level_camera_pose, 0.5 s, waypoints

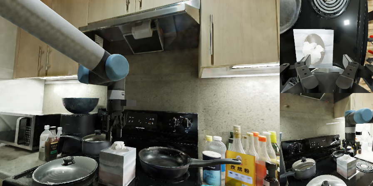R -105 140 586, 0 100 0, -39 0 -92, 69. Camera 320, 0 -8 100, 100 -3 0
R474535396500600500461500408069

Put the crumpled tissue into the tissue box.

R474557396500600500459500409069
